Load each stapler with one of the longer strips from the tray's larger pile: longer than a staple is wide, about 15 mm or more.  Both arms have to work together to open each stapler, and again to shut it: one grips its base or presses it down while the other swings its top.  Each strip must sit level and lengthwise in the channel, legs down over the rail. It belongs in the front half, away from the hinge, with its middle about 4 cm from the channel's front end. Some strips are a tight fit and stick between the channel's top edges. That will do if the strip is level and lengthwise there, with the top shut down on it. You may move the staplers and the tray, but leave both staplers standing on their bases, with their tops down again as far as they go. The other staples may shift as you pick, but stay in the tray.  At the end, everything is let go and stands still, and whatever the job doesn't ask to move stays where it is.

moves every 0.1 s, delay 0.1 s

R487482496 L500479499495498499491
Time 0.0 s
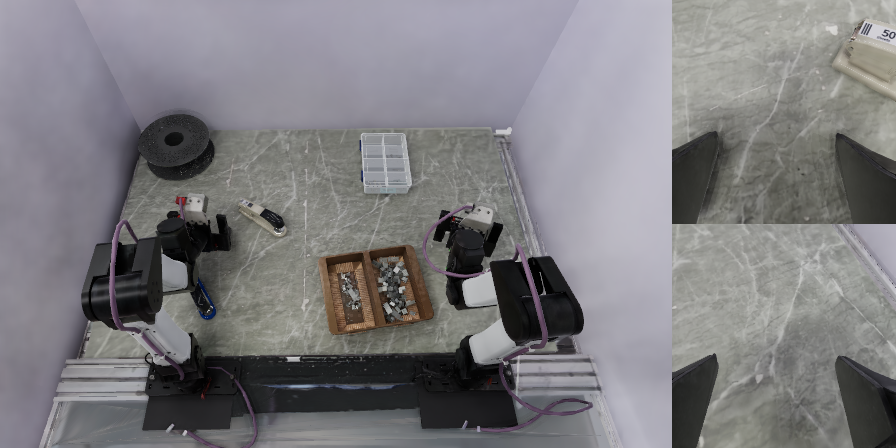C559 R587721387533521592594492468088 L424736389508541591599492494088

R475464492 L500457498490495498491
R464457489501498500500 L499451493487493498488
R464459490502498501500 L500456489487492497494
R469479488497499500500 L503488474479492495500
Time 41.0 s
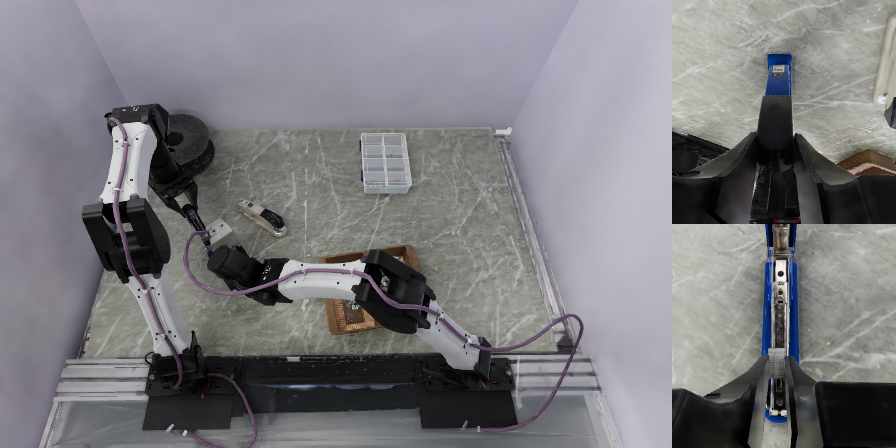C559 R436726358443556560572499569012 L419704383500600495572504570027

R501508500
R501507500
R501507500
R501507500
R501506500
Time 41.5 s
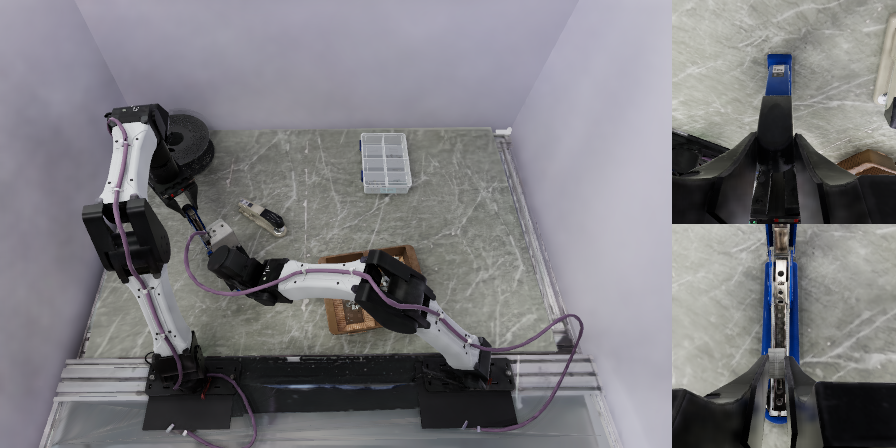C559 R436727358443556560572499569012 L419704383500600495572504570027

R501504500
R501504500
R501504500
R501504499
R501504499
R501504499
R501504500
R501503500
R501503500
R501503500
R501500500
R501497500
R502493500499502499490
R503488501499503499490
R503489501500503499490
R503489501
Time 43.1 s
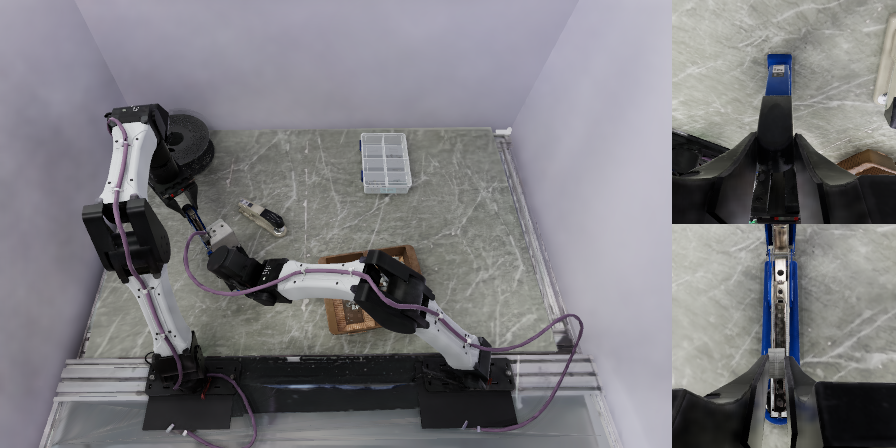C559 R436727358443556560573499569012 L419704383500600495572504570027

R502489501
R502489501
R502489501
R502489501
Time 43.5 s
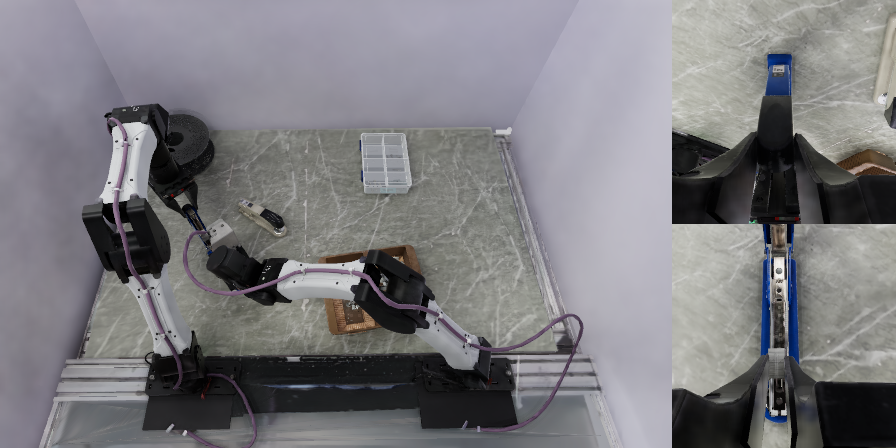C559 R436727358444557560573499568012 L419704383500600495572504570027

R501489502
R499488502
R498488502
R498489502
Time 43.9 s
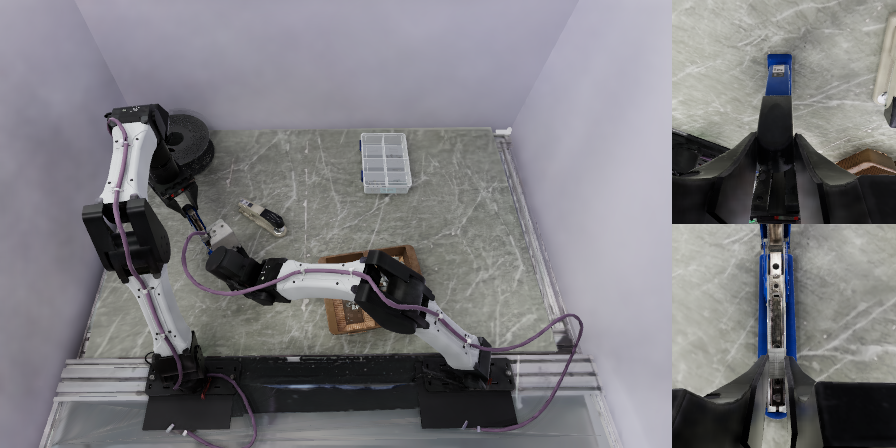C559 R437727358446559561574498568012 L419704383500600495572503570027

R497489502
R497489502501500503490
R497489502501500503490
R497490502
R497490501
R497490501
R497492501
R497494501
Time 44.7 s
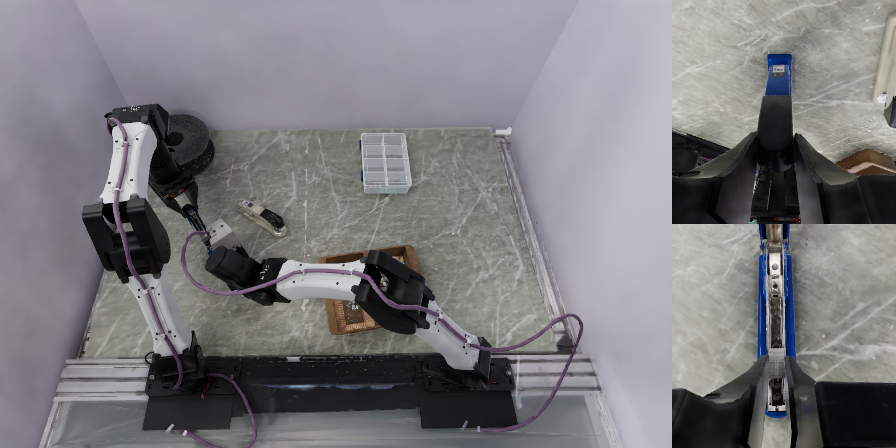C559 R437727358446558561574497567012 L419704383500600495572503570027

R497500500
R497505500
R498509500
R499513500
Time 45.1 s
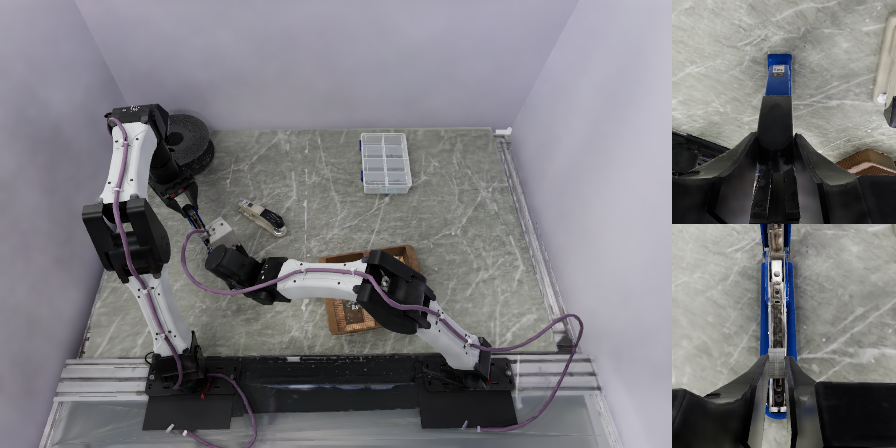C559 R437725358446557561574498567012 L419704383500600495572503570027

R500514499
R501515499
R503516498
R504517498
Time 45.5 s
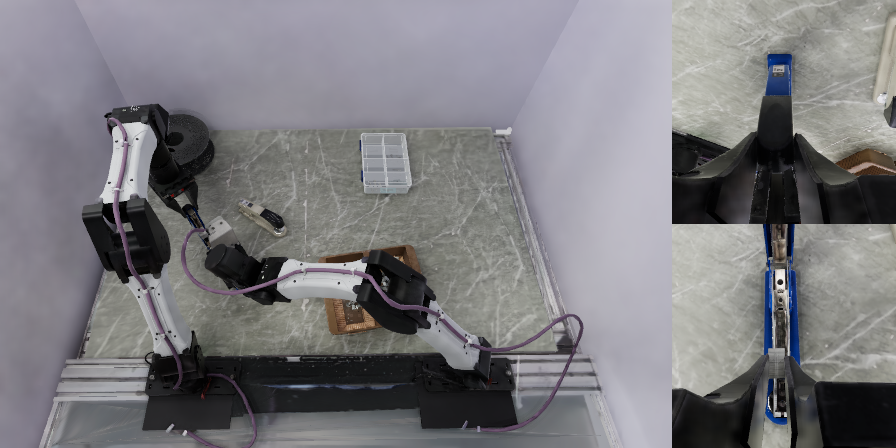C559 R435724359444555562574500567012 L419704383500600495572503570027

R503517498
R504518498499500497490
R504518498499500497490
R504517498499500497490
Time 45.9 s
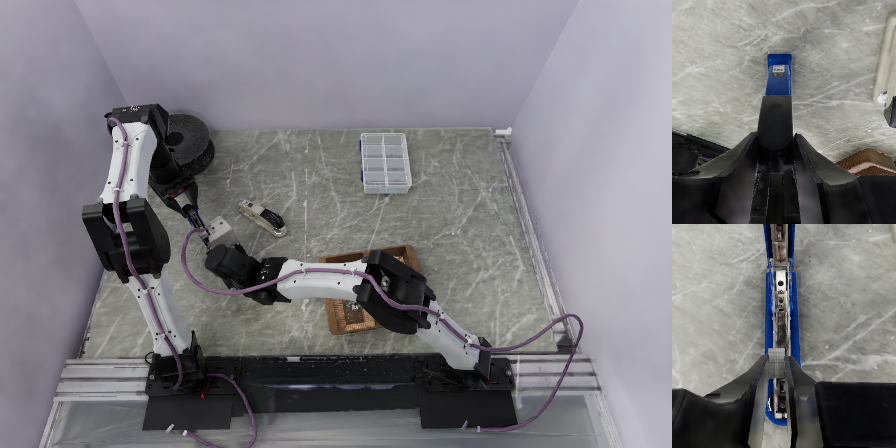C559 R435724359444555562574500567012 L419704383500600495572503570027

R503515499499500497490
R502511500
R501509500
R501509500
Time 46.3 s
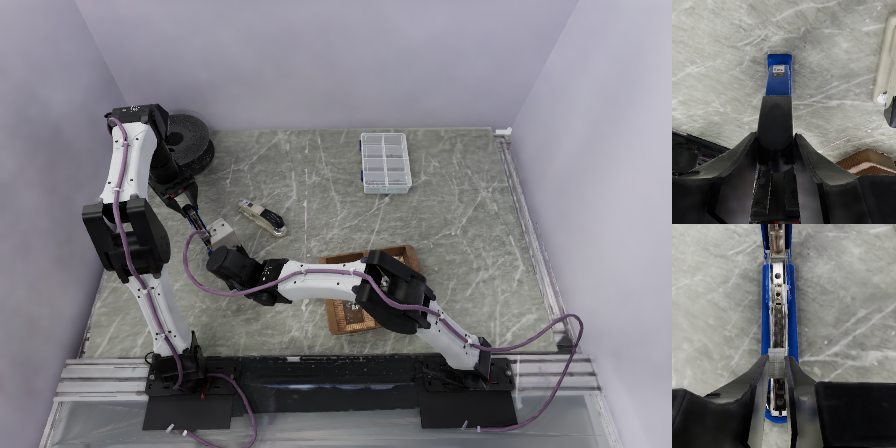C559 R436726358444556562574499567012 L419704383500600495572503570027

R500508499
R500505499
R500503499
R501503500
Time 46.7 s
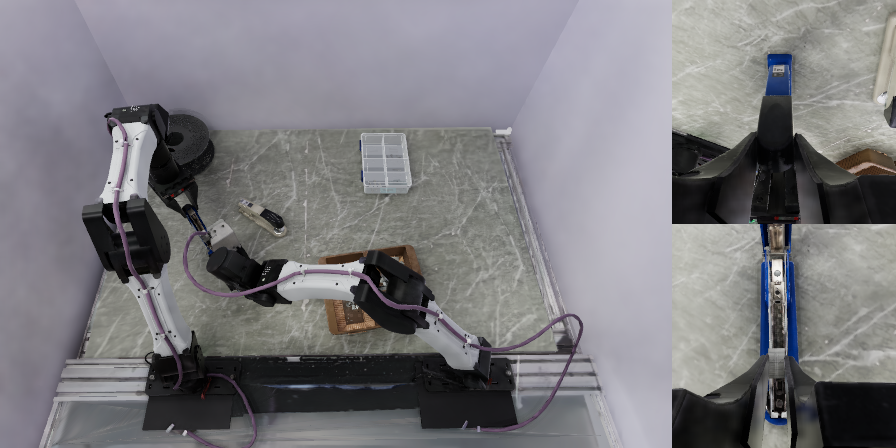C559 R436727359445556562574499567012 L419704383500600495572503570027

R501504500
R501503500
R501503499
R501503499
R501503499
R501503499
R501503499
R501503499
R502503501
R503504502
R504504502
R504504502
R504504501
R504504501
R504504501
R504504501
R503504500
R502504499
R502504498
R503504498
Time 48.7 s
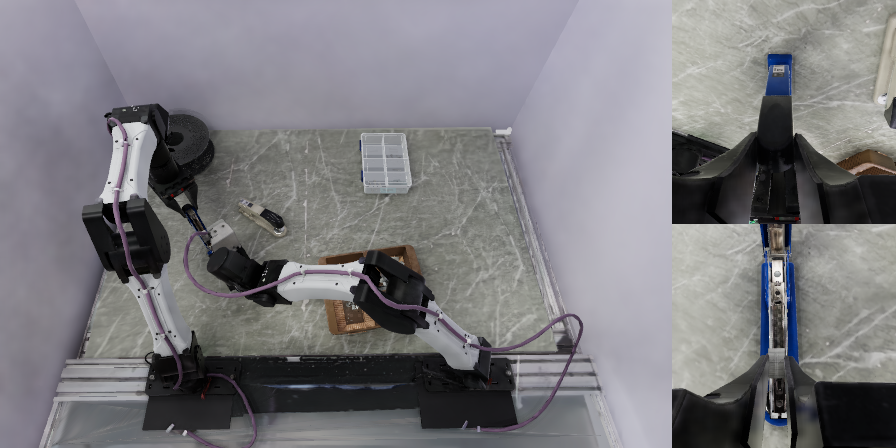C559 R436727359444555562574499567012 L419704383500600495572504570027

R503504499
R503504499
R503504499
R503504498
R503504499
R503504499
R503504498
R503504499
R503504499
R503504499
R503503499
R503500499
R503497499
R503493500499499498490
R503488501499498499490
R502488501
R502488501
R502488500
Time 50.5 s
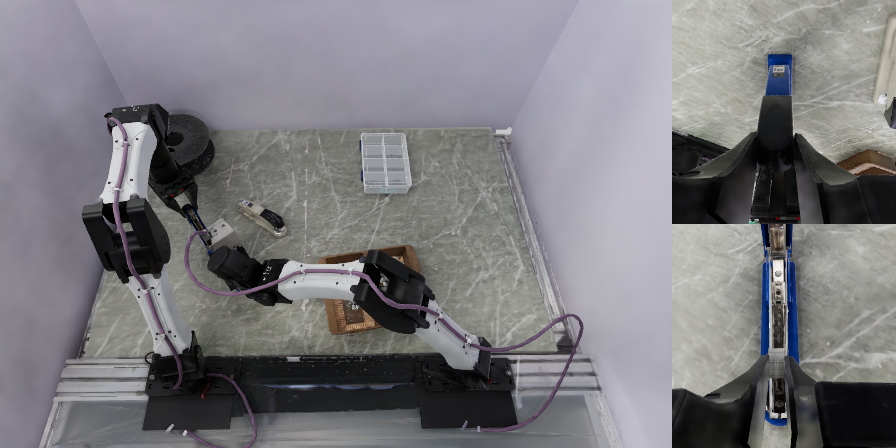C559 R436727359444556561573500568012 L418704383500600495572504570027

R502488500
R502488500
R502488500
R501488501
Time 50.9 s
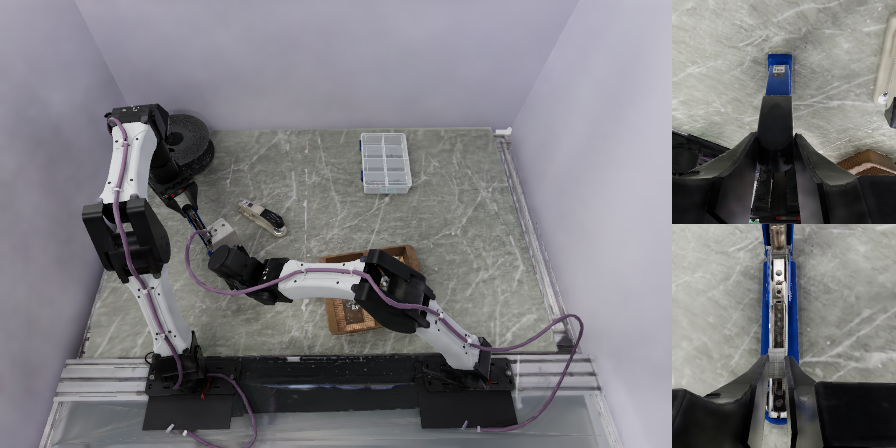C559 R436727358444557560573500569012 L419704383500600495572504570027

R499488502
R497488502
R497488503502500503490
R496488503502500503490
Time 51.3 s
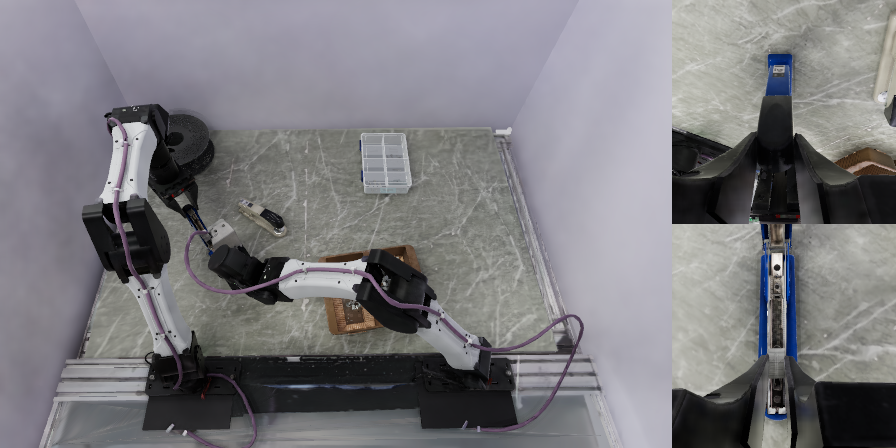C559 R437727358445559559572499569012 L419704383501600494571504570027

R496489503502500503490
R496490503502501503490
R496490503502501503490
R496490503502501503490
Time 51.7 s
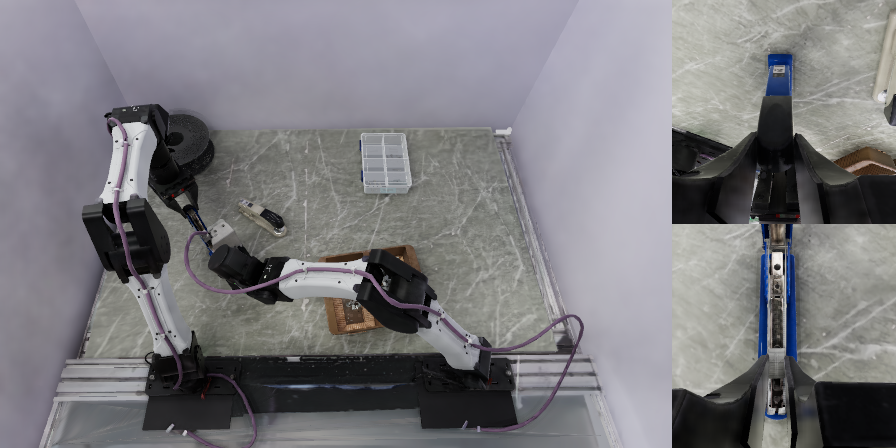C559 R438727358445559559572498569012 L419704383501600494571503570027

R496490503502501503490
R496490503502501503490
R496490503501501503490
R496491503501501503490
R496492502501501503490
R496494502501501504490 L501500498
R495495502501501504490 L501500498
